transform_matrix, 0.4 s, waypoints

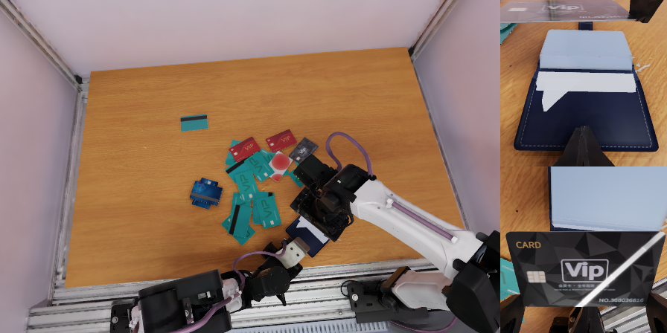R 192 -128 82, -11 12 -99, -71 -71 -1, 84. L 146 -90 16, 56 -70 -43, -78 -63 1, 0. Camera 68 32 864, 34 -1 -94, -9 -100 -2
right matrix: 0.698 -0.708 -0.107 0.192 -0.697 -0.706 0.124 -0.128 -0.164 -0.012 -0.986 0.082; gripper: 0.084
left matrix: 0.283 -0.776 0.564 0.146 -0.329 -0.630 -0.703 -0.090 0.901 0.014 -0.434 0.016; gripper: 0.000

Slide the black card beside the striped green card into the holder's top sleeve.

right matrix: 0.621 -0.772 -0.135 0.176 -0.757 -0.636 0.154 -0.127 -0.205 0.007 -0.979 0.067; gripper: 0.081
left matrix: 0.290 -0.778 0.557 0.142 -0.356 -0.628 -0.692 -0.088 0.889 0.002 -0.459 0.005
